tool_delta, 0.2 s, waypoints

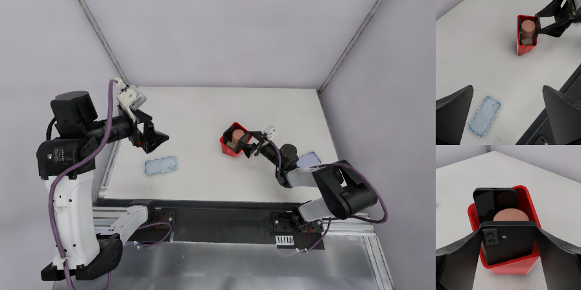R 118 697 430, -72 -6 69, 69 0 72, 72. L -182 457 324, 69 37 62, 66 0 -75, 90. Camera 848, 0 87 49, 100 1 0

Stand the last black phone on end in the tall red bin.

R496500494499502500459 L500500500499499500501
